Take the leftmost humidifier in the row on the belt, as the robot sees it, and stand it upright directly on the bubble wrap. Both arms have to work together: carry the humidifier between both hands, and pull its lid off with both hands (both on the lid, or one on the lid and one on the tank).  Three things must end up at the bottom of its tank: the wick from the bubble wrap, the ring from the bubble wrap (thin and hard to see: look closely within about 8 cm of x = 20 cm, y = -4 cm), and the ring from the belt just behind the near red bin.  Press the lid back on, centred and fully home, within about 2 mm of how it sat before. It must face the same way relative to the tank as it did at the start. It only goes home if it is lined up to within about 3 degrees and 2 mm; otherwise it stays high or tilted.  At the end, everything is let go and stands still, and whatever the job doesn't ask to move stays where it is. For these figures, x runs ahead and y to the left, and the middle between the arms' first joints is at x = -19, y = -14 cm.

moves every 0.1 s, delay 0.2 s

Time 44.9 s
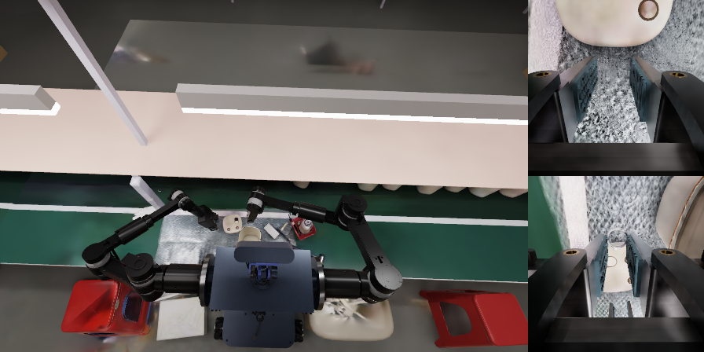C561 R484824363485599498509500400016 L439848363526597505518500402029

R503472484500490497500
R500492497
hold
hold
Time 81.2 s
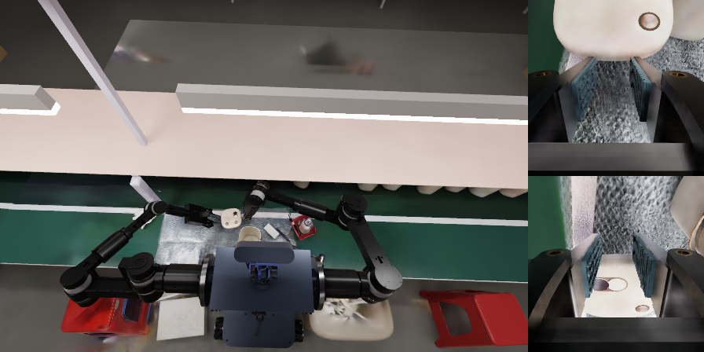C561 R476825369471596495517500401028 L443827363565575511516500401029

R500470499 L501472500502499485500
R505474493500502500500 L506476495502500485500
R509477488500503500500 L511480491501502485500
R510486488500503501500 L512488491500502489500
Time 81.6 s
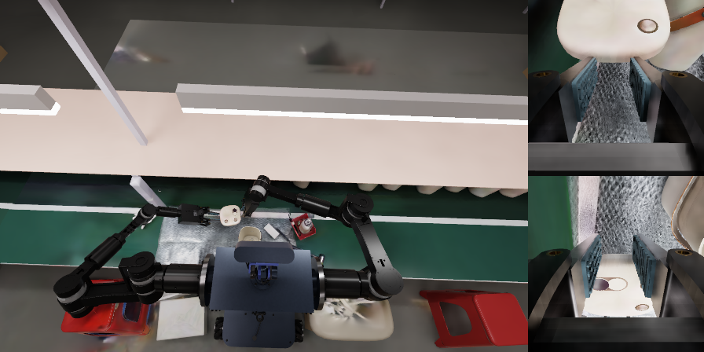C561 R477813368471596496516501401028 L444815363579559513515502401029

R509494490 L511496491500502492500
R509498490500502500500 L510498492500502493500
R509498489500503500500 L510498492500502493500
R506498492 L508498493500502495500
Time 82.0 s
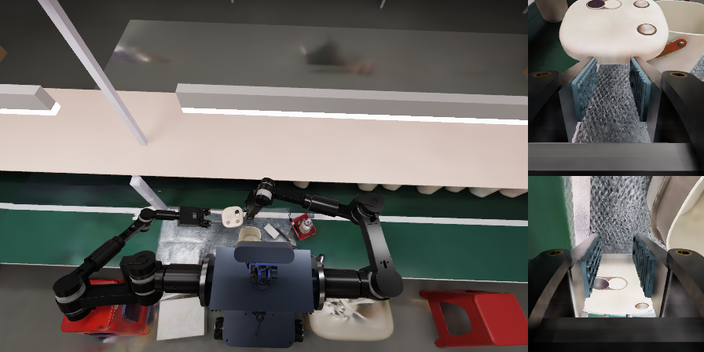C561 R481809363470595497512500401028 L448813359587548511512500401029

R506499492500501500500 L508499494500502495500
R508500490500502500500 L510500493500502494500
R508500489500502501500 L511500492500502493500
R508500490500502501500 L510500491500502493500
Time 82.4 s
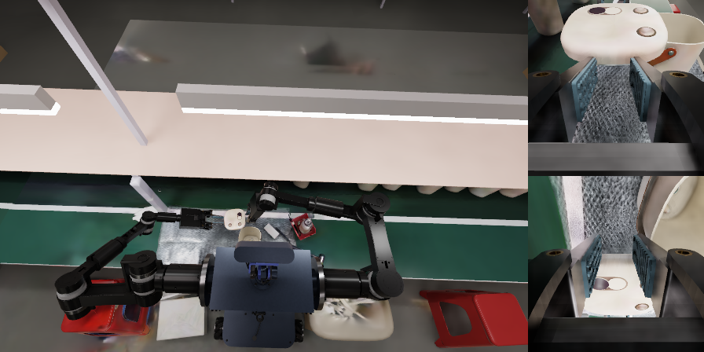C561 R484809359471596498509500400028 L452812356591541508509501400029

R506500492 L508500493500502494500
R506500492500502500500 L508500493500502497500
R508500490500503500500 L510500492499502499500
R509500489500503500500 L510500492500503499500
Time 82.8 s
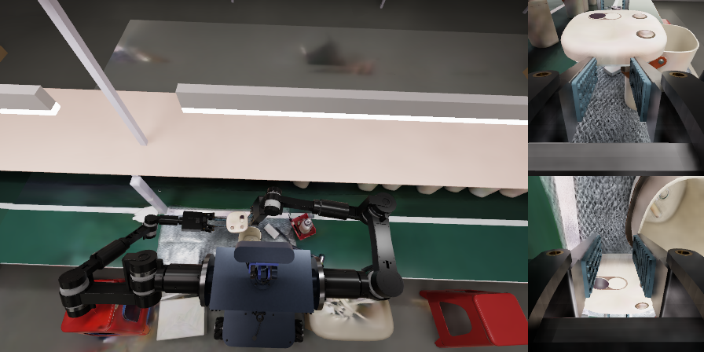C561 R487809355470595499506501400028 L455812353594534506506500400029

R508500490500503501500 L510500492500503499500
R506500492 L508500493
R506500492500502500500 L508500493500502500500
R507500490 L509500492500502500500
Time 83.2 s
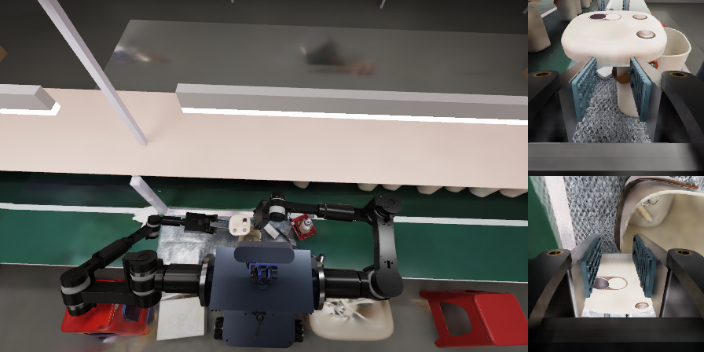C561 R491809351470595500502501400028 L458813350594533503503500400029

R508501490500502500500 L510500492499503499500
R508501489500503501500 L510500492
R506500492 L508499493500502500500
R505500493500501500500 L507499494
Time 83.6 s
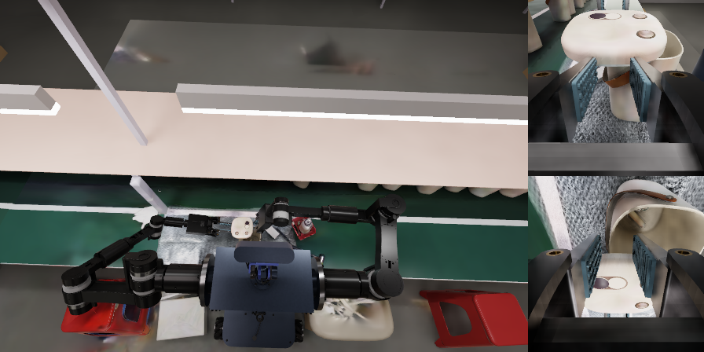C561 R494810347470595501499501400028 L462813347594533499499500400029

R506500492500502500500 L508500494500502500500
R506501492500502500500 L508500493
R505501493500502501500 L507500493500502499500
R504500493 L507500494
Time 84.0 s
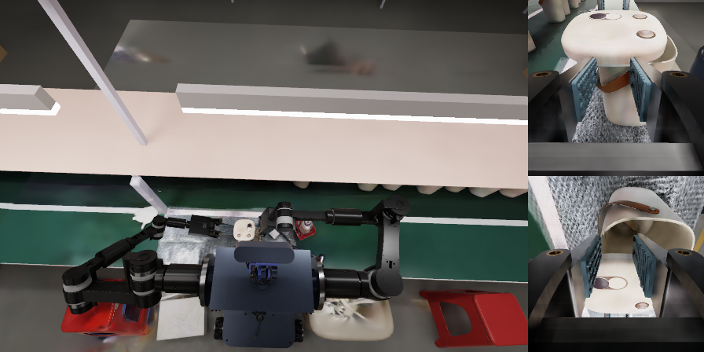C561 R497810344470595502497501400028 L464813344594533497497501400029

R504500494500502500500 L507500495499502500500
R503500495 L505499496
R502500495 L504499496
R502500496 L504499496500501500500
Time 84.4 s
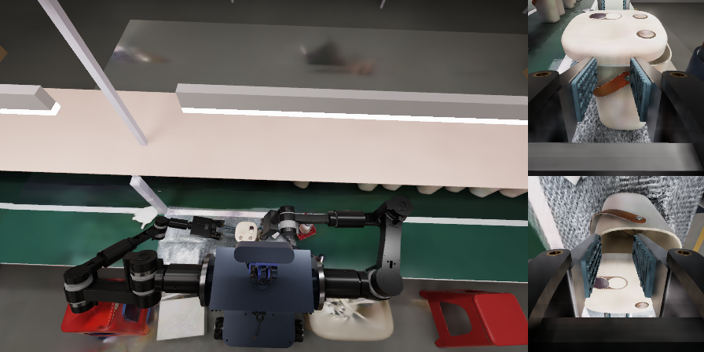C561 R499810341470595503494501400028 L466814342594533495494500400029

R502500496499501501500 L504500497
R502500496 L505500497500501499500
R502500497500501500500 L504499497
R501500497 L504499497500501500500
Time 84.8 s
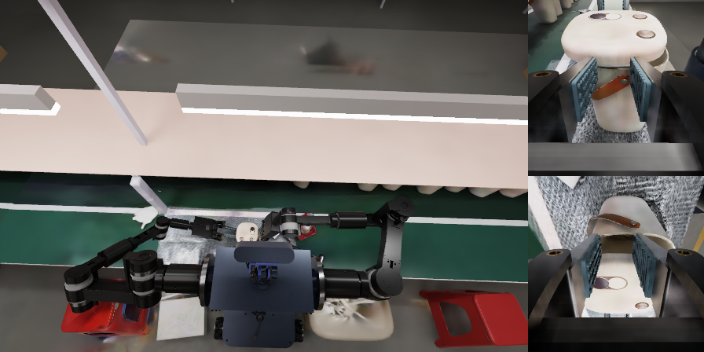C561 R501810339470595503493501400028 L468814341594533494493500400029

R501500497500501500500 L503499497
R501500497 L503499498
R500499497 L503499498
R500499498 L502500498499501500500
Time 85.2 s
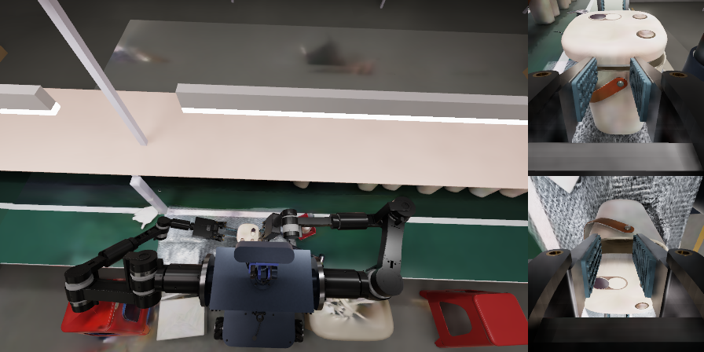C561 R501810338471596503492500400028 L469814340594533493492500400029

R500500498 L502500498
R500500498500501501500 L503499498
R500500498 L503499498
R500500498 L502499498
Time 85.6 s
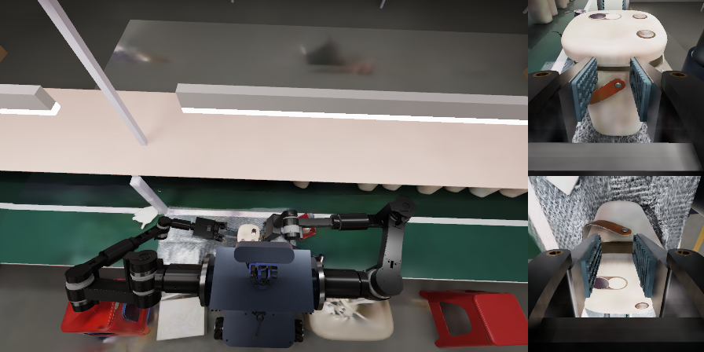C561 R502810337471596503491501400028 L469814339594533492492500400029

R500500498 L502500498500501499500
R500499498 L503499499
R500499498 L503499499
R500500498500501500500 L502499498
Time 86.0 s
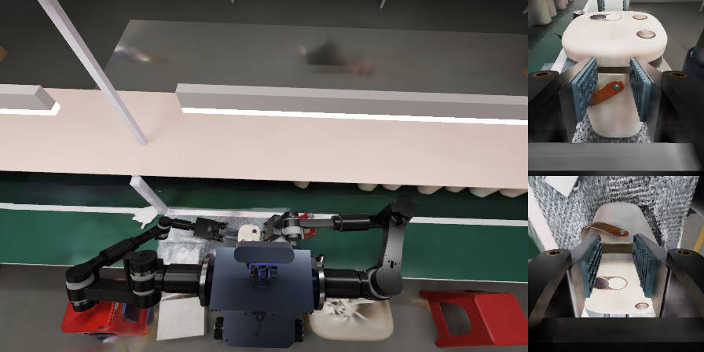C561 R503810336470595503491500400028 L470814339594533491491500400029

R500500498 L502499498
R500500498 L502499499
hold
hold
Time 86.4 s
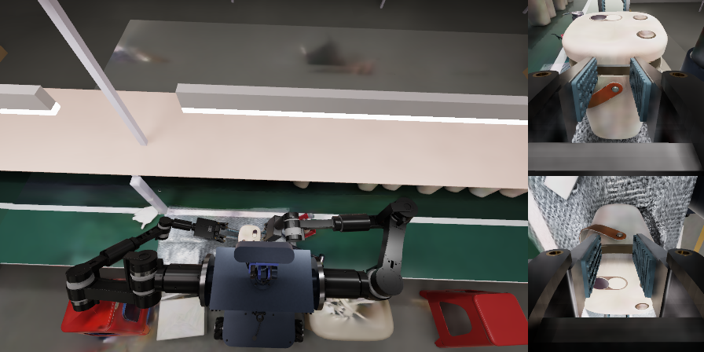C561 R503810335471596503490500401028 L471814338594533491491500400029

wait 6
R498502500501500502500 L500501499500500501500
R498505500501499504500 L500502498501500503500
R498506499501499503500 L500503499
R498505500 L500503499501500501500
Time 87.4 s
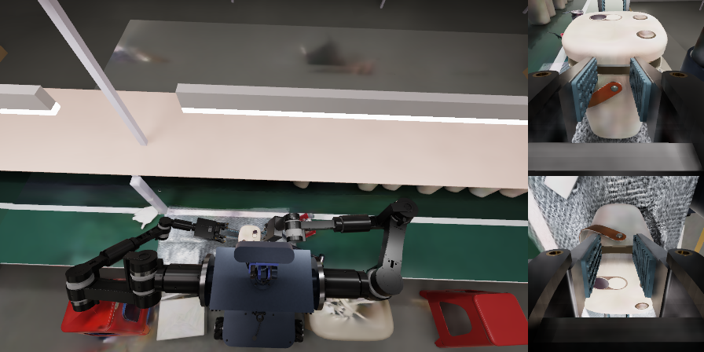C561 R503812335468595504491501400028 L470815338593535492491501400029

R498504500 L501502499
R499503499 L501502500
R499502499 L501502500
R498502500 L501501499
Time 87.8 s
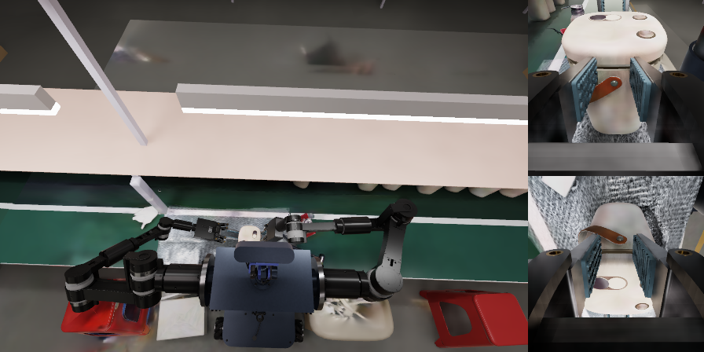C561 R503814336468595505491502400028 L470816338593536492491502400029

R498502500 L501501499
R499502499 L501502500
R499501500
R498501500 L501501500
